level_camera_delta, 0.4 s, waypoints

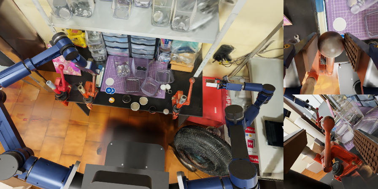R 398 986 477, -97 16 18, 24 71 66, 63. L -265 973 532, 6 96 27, 98 0 -22, 35. Camera 1217, 1 93 37, 100 -2 0

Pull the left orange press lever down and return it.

R500500500500500500502 L478470409527501494490
